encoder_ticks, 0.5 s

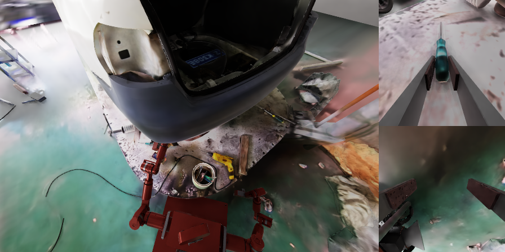R joints 140 -59 -101 -102 50 140 25, 376 -400 -307, 2 2 -100, 2 -100 -2, 94. L joints -36 90 80 -21 58 -105 97, 588 523 18, -4 73 -68, 100 6 1, 22. Torso joints 0. Base. Head 28 24. Camera 177 53 1093, 53 12 -84, 22 -98 -1
3639,1376,899,893,2622,3639,2332,94,1636,3067,2959,1809,2705,851,3149,22,0,0,0,2048,2366,2321

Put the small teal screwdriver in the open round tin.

3639,1376,899,893,2622,3639,2332,94,1586,3060,2938,1730,2713,879,3120,0,0,0,0,2048,2364,2320
